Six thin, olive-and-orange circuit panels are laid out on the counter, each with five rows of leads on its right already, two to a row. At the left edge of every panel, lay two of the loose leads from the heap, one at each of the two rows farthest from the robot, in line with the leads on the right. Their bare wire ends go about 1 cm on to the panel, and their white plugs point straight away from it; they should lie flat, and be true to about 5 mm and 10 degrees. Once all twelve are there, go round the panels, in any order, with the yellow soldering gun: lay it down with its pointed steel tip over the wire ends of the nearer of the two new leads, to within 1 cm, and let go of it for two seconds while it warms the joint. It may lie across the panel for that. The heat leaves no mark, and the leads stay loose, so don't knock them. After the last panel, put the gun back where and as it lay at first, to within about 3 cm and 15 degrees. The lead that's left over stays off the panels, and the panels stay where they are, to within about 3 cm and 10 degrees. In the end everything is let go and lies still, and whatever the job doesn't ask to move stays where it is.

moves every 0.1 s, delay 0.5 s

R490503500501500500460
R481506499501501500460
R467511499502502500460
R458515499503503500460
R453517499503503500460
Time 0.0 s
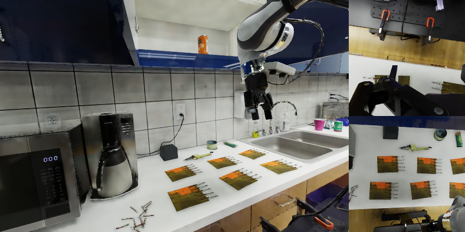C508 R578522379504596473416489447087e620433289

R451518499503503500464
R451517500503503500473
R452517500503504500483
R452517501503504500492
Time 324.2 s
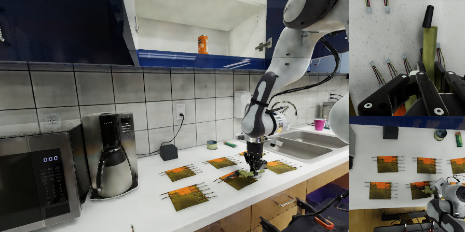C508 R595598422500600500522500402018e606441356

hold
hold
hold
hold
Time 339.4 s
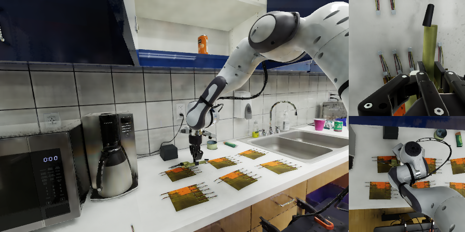C508 R524591443499600498529499404018e583455369

R499506508503498498490
R499506507503498498490
R499505506503498498490
R498503506503498498490
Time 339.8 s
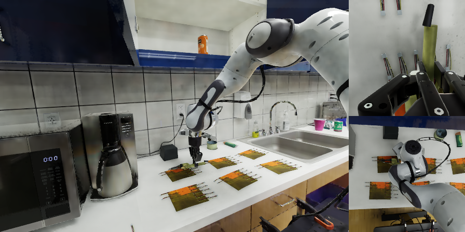C508 R523595445498600497529498404018e582459372

R498500507503498499490
R498498507504498499490
R498498507504498499490
R498498506504498499490
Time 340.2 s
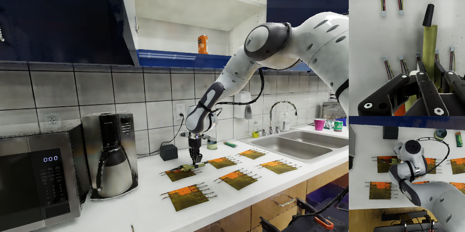C508 R523597445498600497530497405018e582461373

R498499506503498499490
R497499504
R498499503
R499500502
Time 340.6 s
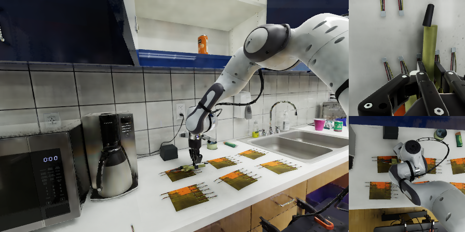C508 R523598446499600497530497405018e582461374

hold
hold
hold
hold
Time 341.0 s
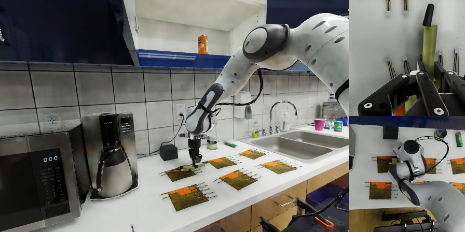C508 R523598447500600499532499405018e581461374

hold
R499500499500501500530
R499500499500501500530
R499500499500501500530
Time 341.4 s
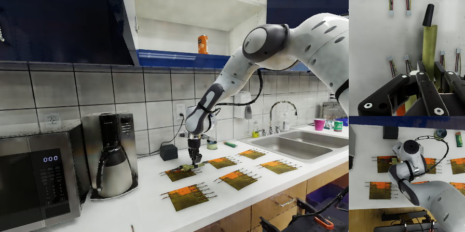C508 R523598447500600500532500405018e580461373

R500500499500500500522
R500500499500500500513
hold
hold
hold
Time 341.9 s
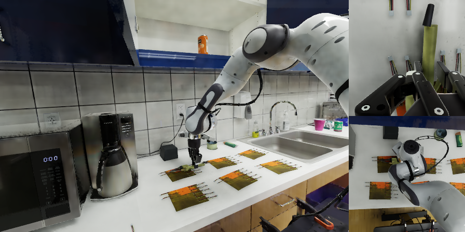C508 R523598448500600500532500405031e580461373

hold
hold
hold
hold
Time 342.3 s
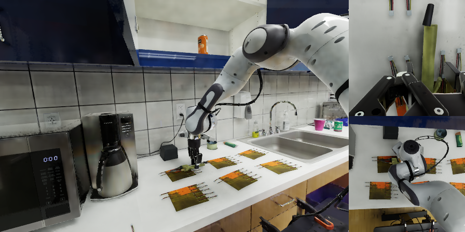C508 R523598447500600500531500405049e580461373

hold
R500502498
R500503499
R500503499
R500503499
R500503499
R500502499
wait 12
R500500500500500500460
R500500500500500500460
R500500500500500500460
R500500500500500500464
R500500500500500500473
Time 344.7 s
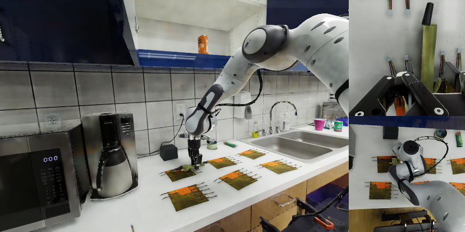C508 R523599447500600500531500405049e580462374

R501500500500500500482
R500500500500500500482
R500500500500500500482
hold
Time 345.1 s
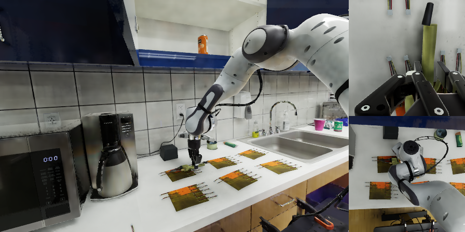C508 R523599447500600500531500405027e580462374

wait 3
R501491501
R501481502
R507474512500498500490
R513468522
R520471531499496499490
R525477537498495499490
R525485540497494499490
R523491541497494500490
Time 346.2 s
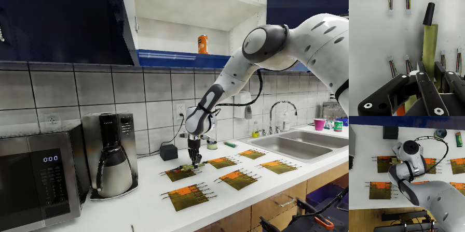C508 R523598448499600500531500405018e581461374

R520497542497494500490
R518500543496494501490
R518502544496494501490
R518502545496494501490
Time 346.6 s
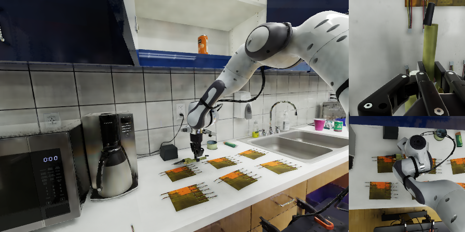C508 R527592455500600502533502406018e583460373

R516505543497495501490
R514507539497495501490
R510508533497496501490
R507511525496496501490
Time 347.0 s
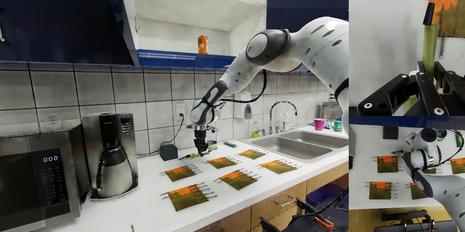C508 R536589468501600503537502407018e586464377

R504512519497496501490
R502512514497496501490
R501510511497497500490
R501506509497497500490
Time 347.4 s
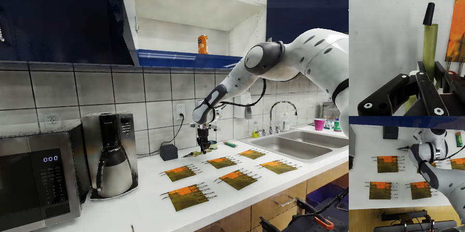C508 R542591480500600503540502409018e588471382

R501505507497497500490
R501505505497497500490
R500506504497497500490
R500506503497498500490
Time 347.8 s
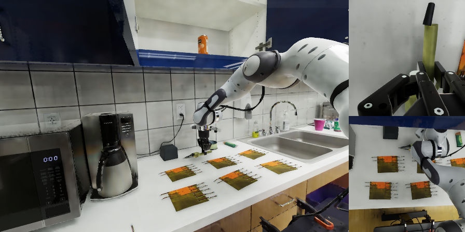C508 R544595484500600502542502409018e589477385

R500503503498498500490
R500501503498498500490
R500498503
R500498504
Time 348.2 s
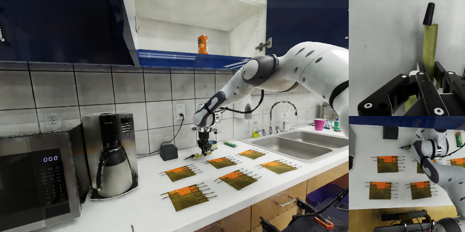C508 R544598486500600502543502410018e588480387

R500498503
R500498503
R500498502
hold
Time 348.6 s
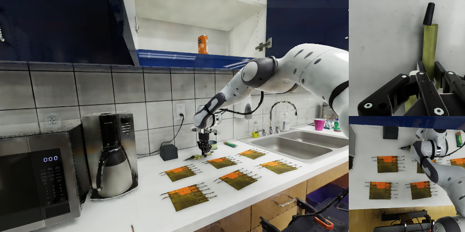C508 R544599486499600501543501410018e588481387

hold
R498500499
R498500499
hold
hold
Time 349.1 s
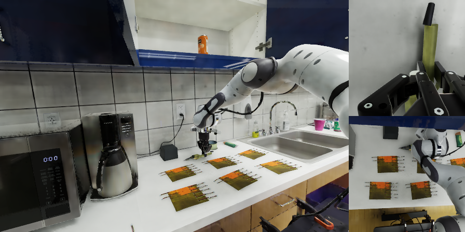C508 R545599486500600501544501410018e588482387

hold
hold
hold
hold
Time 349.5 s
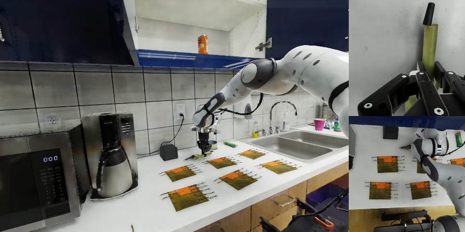C508 R544599487500600500545500411018e588482388

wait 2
R500500499500500500530
R500500499500500500530
R500500499500500500530
R500500499500500500521
R501500499500500500513
hold
